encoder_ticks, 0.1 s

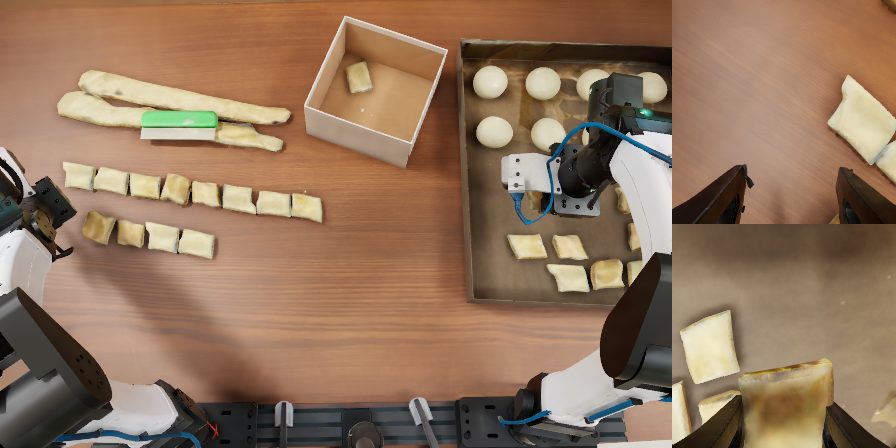R joints -11 101 74 -60 -7 -97, 325 -294 99, 6 11 -99, 100 -8 5, 37. L joints 36 96 51 -7 0 0, 336 491 81, 50 36 -78, 58 -81 0, 45. Camera 38 27 919, 29 0 -96, -2 -100 -1
1924,3195,2889,1360,1972,943,37,2455,3140,2631,1973,2044,2053,45

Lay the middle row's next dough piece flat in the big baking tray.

1852,3272,2895,1382,1970,843,36,2455,3140,2631,1973,2044,2053,45
